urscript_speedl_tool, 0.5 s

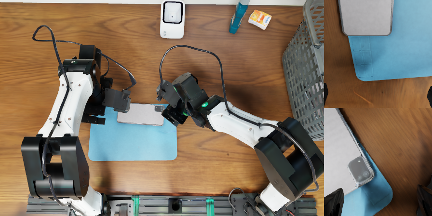R 27 871 292, -44 84 33, 54 -4 84, 73. L -192 817 266, 0 100 -4, -11 -4 -99, 98. Camera 919, 0 95 31, 100 0 0

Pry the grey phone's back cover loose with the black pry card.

speedl(in_tool([-0.030, 0.036, -0.016, -0.16, 0.23, 0.21]), a=5) # right
rq_move(67) # right
speedl(in_tool([0.113, -0.009, 0.007, 0.01, -0.01, 0.01]), a=5) # left
rq_move(1) # left
